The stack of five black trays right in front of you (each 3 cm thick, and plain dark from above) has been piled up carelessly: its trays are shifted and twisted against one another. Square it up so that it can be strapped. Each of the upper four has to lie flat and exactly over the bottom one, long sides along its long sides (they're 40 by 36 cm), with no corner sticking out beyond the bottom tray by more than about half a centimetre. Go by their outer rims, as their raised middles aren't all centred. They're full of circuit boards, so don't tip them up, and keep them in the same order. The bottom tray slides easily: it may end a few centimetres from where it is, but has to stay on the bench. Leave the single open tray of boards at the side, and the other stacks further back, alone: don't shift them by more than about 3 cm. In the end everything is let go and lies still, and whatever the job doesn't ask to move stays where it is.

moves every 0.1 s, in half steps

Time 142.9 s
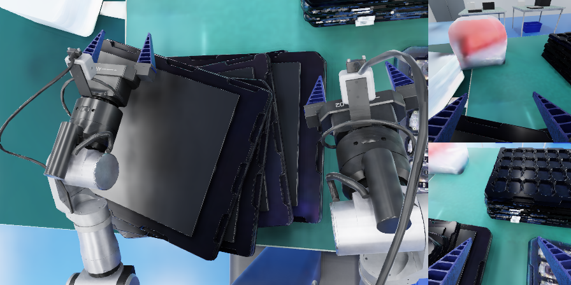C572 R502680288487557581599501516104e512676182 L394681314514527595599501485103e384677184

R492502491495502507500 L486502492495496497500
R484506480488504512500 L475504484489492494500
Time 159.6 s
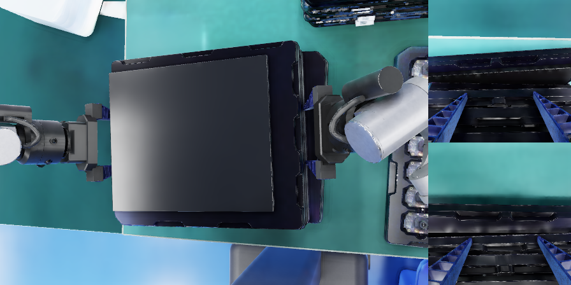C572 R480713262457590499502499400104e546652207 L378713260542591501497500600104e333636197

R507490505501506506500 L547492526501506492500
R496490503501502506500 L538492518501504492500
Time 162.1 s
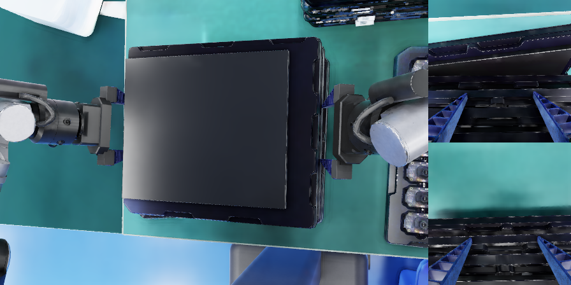C572 R488713263457590501496500400104e550651203 L386713267543590498504500600104e339639207

R482492503 L524492500501502494500
R482492503 L524492500501502494500
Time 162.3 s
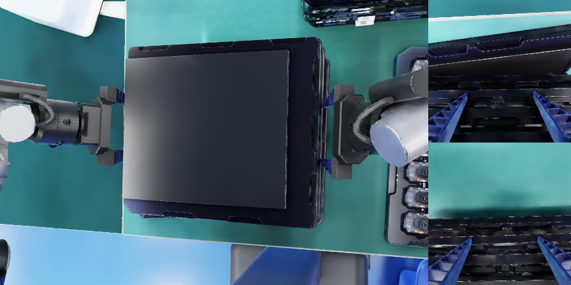C572 R488713263457590501496500400104e550651203 L386713267543590498504500600104e339639206

R482492503 L524494500501502494500
R486492502 L527494501499502494500
R488492500 L529492501499502494500
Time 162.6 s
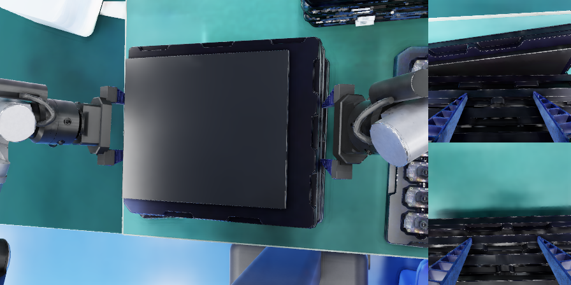C572 R488713263457590502496500400104e550651203 L386713267542591498504500600104e339639207

R490492500 L531492501501502494500
R490492500 L531494501501502494500
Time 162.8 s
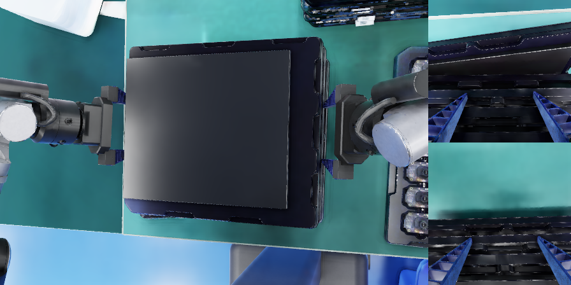C572 R489713263457590502496500400104e550651203 L387712267542591498504500600104e339639207

R496494499 L523496502501502494500
R500498500 L513500502501502494500
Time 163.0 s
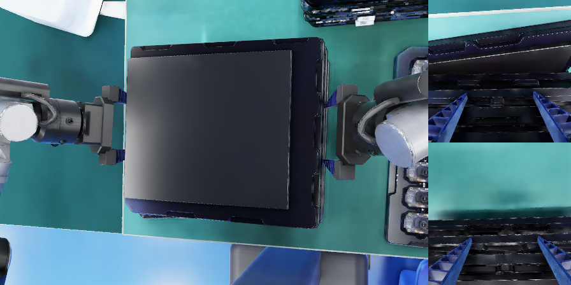C572 R489713263456590502496500400104e550651202 L387712268543590498504500600104e339639207

R506500499 L498502500501502494500
R512502500 L488504500
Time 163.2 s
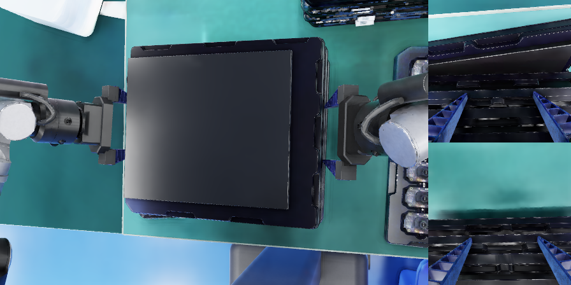C572 R489713262455589502496500400104e551651202 L387713268545590498505500600104e340639207

R514510499 L486510501
R514516499 L488516500
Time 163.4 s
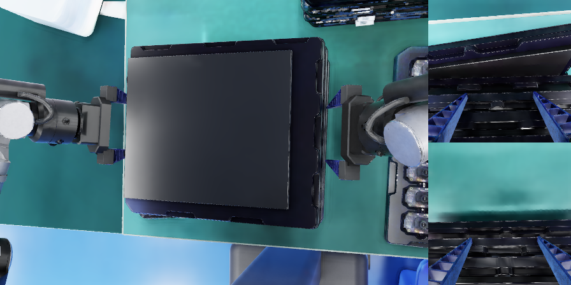C572 R491714262455589502496500400104e551651201 L385714268545589498506499600104e340640207

R508526497 L495526497
R503536495 L497536496
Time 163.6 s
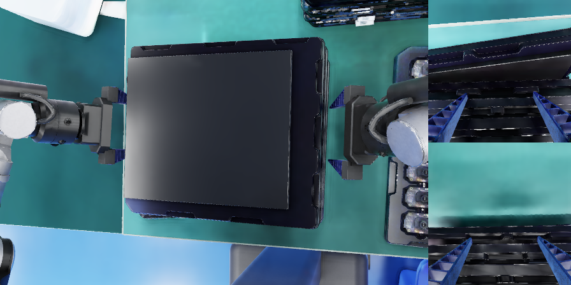C572 R492716263455589503496501400104e551651201 L385715268546589498505499600104e340640207

R495532493 L503532493
R489522494 L509522496
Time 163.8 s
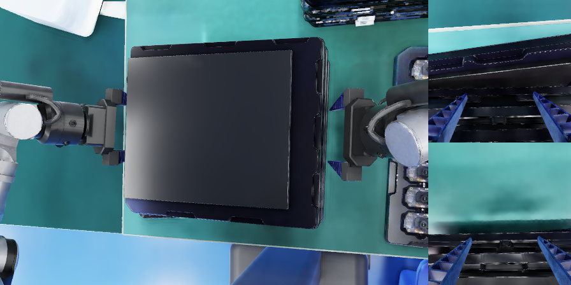C572 R491720262455589502496500400104e550653200 L386719267545589498505499600104e341642207

R484510499 L514510498
R484506499 L514504498
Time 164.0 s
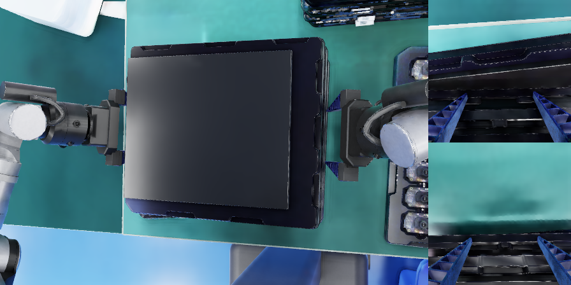C572 R490721261455589502496500400104e549653200 L387720267545589498505500600104e341643207

R482502501 L516502499
R480498502 L518502499
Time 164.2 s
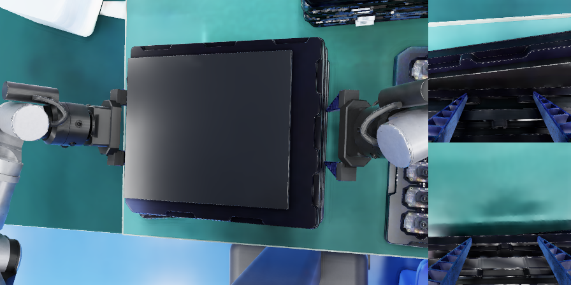C572 R489721262456590502495500400104e549653200 L388721267545589498505500600104e342643207

R478494502 L520498498
R474490501 L524494498
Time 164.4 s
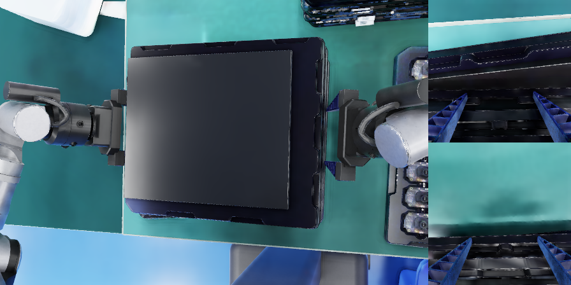C572 R489721262457590502495500400104e549654201 L388721267543590498505500600104e342643207

R472490501 L520492496
R468490502 L515492495499500494500
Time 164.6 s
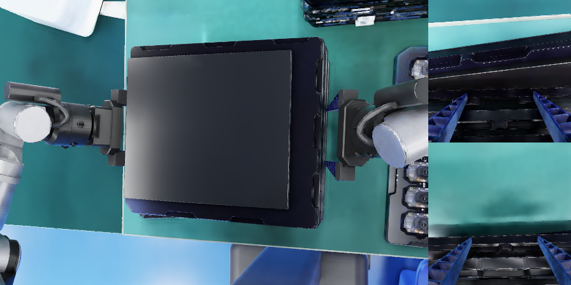C572 R489721262457590502495500400104e549653201 L388721267543590498505499600104e341643207

R462488503501496506500 L506492491499498494500
R456488506501494506500 L502492489499496494500
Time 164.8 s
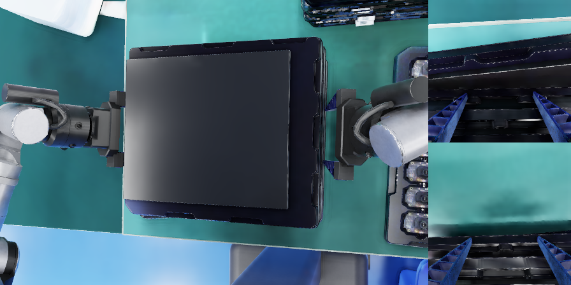C572 R488721262458591502496500400104e548654202 L386720266544590498504500600104e340642205

R448486507501494508500 L496492487499494496500
R447486508499492508500 L491490485499494496500
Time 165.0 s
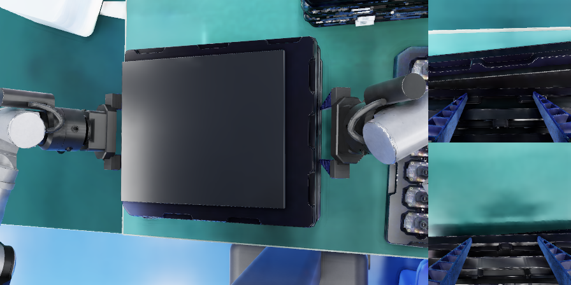C572 R486721263458591501498500400104e546654204 L384720264543590499501500600104e339642203

R443486508499492508500 L491492485499494496500
R443486508501492508500 L491492485501494496500
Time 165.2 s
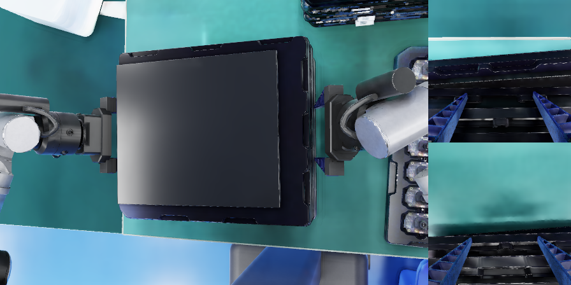C572 R483721264458591500500500400104e545654206 L381720263543590500499500600104e337641201

R442488506501492508500 L491492485501494494500
R442488506499492508500 L491494485499494494500
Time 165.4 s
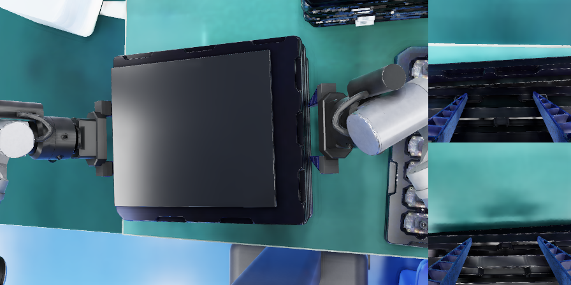C572 R481721264458591499502500400104e543654208 L378720261543590501496500600104e336640199

R454488504499494508500 L503494491
R456488504501494508500e475512511 L505494493
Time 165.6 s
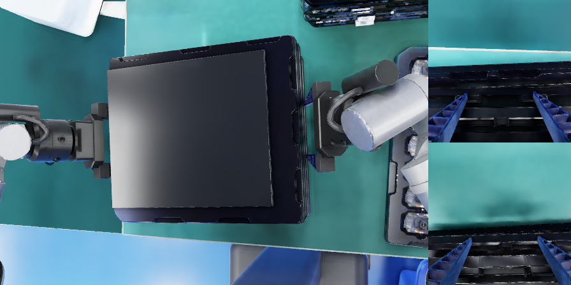C572 R479721265458591498504499400104e541654209 L377720260543590502495501600104e335639197

R454488502501494508500e475512511 L503494493501498496500
R452488503499494508500 L499494492501496496500
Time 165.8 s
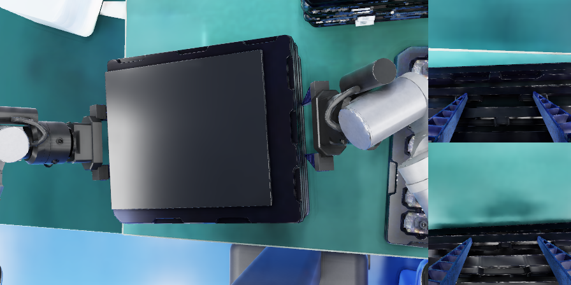C572 R478721265458591497505499400104e540655210 L376720259544590502494500600104e335639196

R500500500500500500500 L500500500500500500500
R500500500500500500500 L500500500500500500500
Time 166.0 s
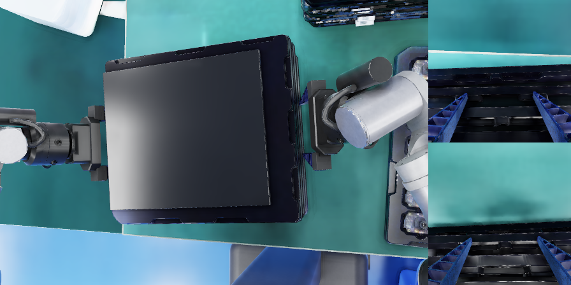C572 R478721265458591498505500400104e540655210 L375720259543590502494500600103e334639196

L506498501
R494498501 L506498499
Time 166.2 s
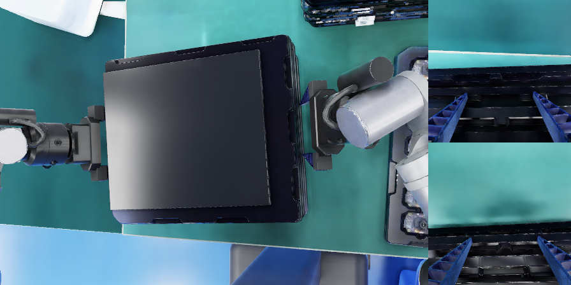C572 R478721265458591497505499400104e540655210 L375720259543590503494500600103e334639196

L506498501
L506498501
R490500500501498504500 L508498501
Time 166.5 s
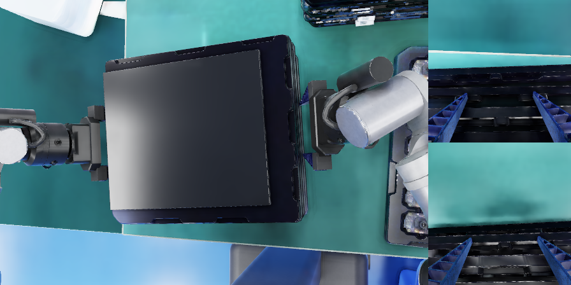C572 R477721265458591497505499400104e540655210 L375720259543590503494500600103e334639196

R484500499501498508500 L509500503
R482496499501500508500 L511500502
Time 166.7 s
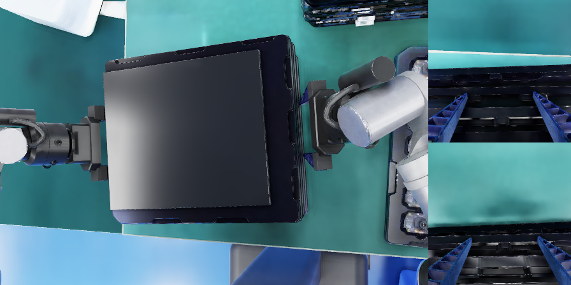C572 R477721266457590497506500400104e540655210 L375720259543590503494500600103e334639196

R475492498 L513498502
R473490499 L510498500
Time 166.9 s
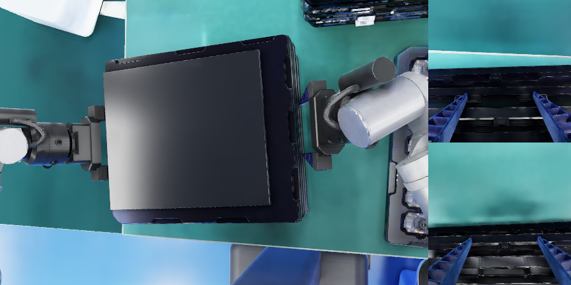C572 R477721266457590498505500400104e540655210 L375720259543590503493500600103e334639196

R471488499499498504500 L508500501
R465486500499496506500 L504498497
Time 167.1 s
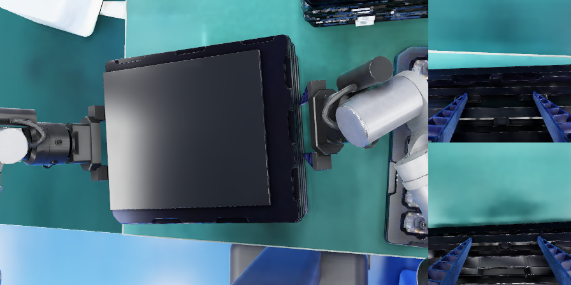C572 R477721266458591497506499400104e539655210 L375720259543590503494500600103e334639196

R460486503501496506500 L499498496
R462488501501496508500 L499498496500498498500
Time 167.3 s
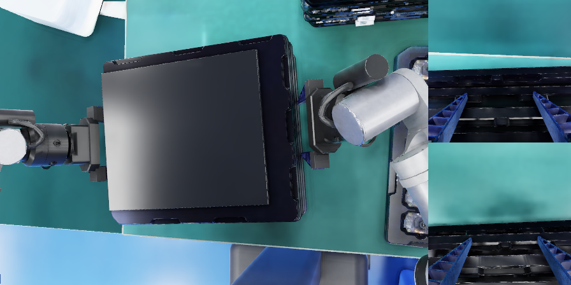C572 R476721266458591497506499400104e538655211 L374720259543590503493500600103e334638195

R464488501499496508500 L499496496
R462488501499496508500 L499496496502498498500
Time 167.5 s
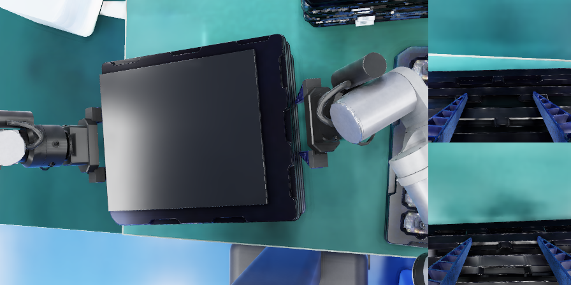C572 R475721266458591496507499400104e538655212 L373720258543590503493500600103e334638194

R464490501501496506500 L499498496
R465490500501496506500 L502498498500498498500
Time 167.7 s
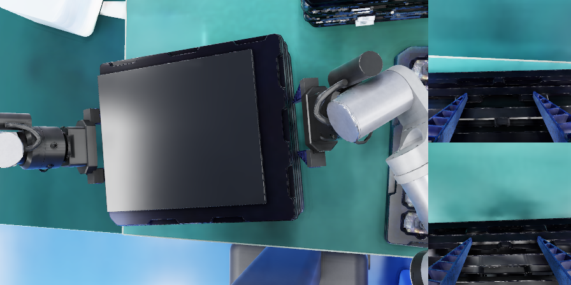C572 R474721267458591496508499400104e537655212 L373720258543590504492500600103e333638194

R465490498501496508500 L502496498
R467490498499496508500 L504496499
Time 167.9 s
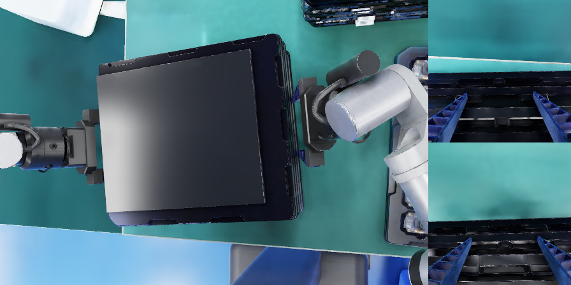C572 R474720267458591496508500400104e537655213 L372720258543590503492500600103e333637193

R471490497499498506500 L506498501
R471490497501498506500 L508498501
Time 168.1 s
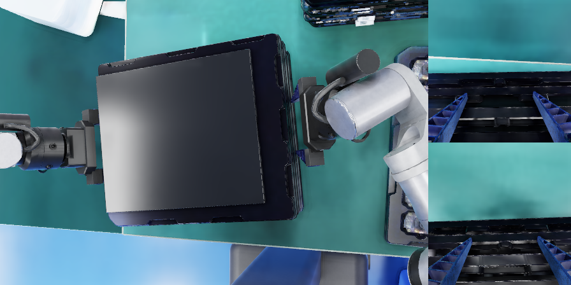C572 R473720267458591496508499400104e536655213 L372720258543590503491500600103e333637193

R471490497501498506500 L508498501
R473490497501498508500 L508498501
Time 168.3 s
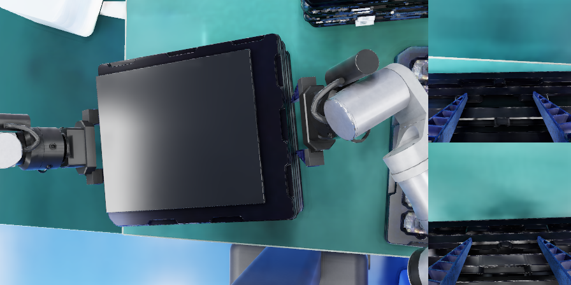C572 R473720267458591496508499400104e536655213 L372720258543590503491500600103e333637193

R473490497501498508500 L508498501
R473490497501498508500 L508498501
R473490497499498508500 L509498503
R473490497499498508500 L509498503
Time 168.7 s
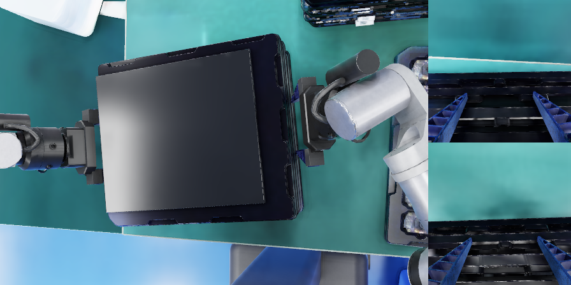C572 R473721267458590496508499400104e536655213 L372720258543590503491500600103e333637193

R473490497501498506500 L508496501
R473490497501498506500 L508496501
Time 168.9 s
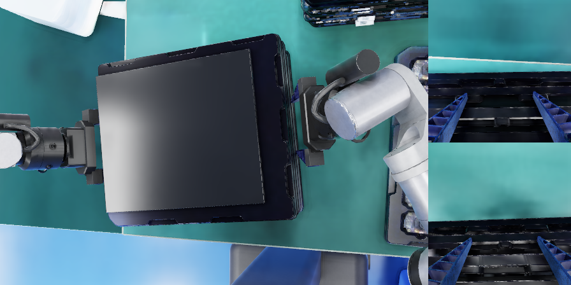C572 R473720267458591496508499400104e536655213 L372720258543590503491500600103e333637193

R473490495501498506500 L508498501
R473490497499498508500 L509498503
